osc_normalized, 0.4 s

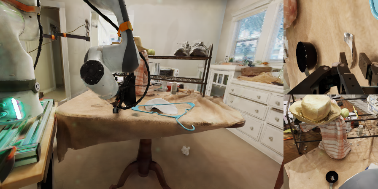R 400 -24 41, 51 67 -53, -21 -50 -84, 21. Camera 174 -644 256, 48 85 -24, 88 -48 6

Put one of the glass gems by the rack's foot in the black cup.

[0.007, 0.349, 0.230, -0.157, -0.217, 0.240, 0.51]
